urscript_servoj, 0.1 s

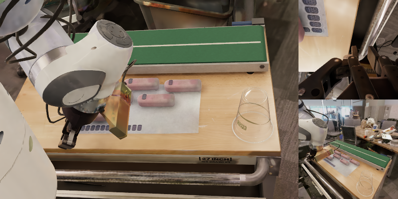R joints -12 0 28 -157 65 144 -137, 344 185 50, -5 56 -83, -100 -9 0, 22. Camera -120 -195 697, 66 22 -72, 15 -98 -16
servoj([-0.2045, 0.0036, 0.4920, -2.7339, 1.1410, 2.5116, -2.3927])
rq_move(189)

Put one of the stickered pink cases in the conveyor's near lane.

servoj([-0.1839, 0.0046, 0.5082, -2.6945, 0.9226, 2.6060, -2.1406])
rq_move(169)
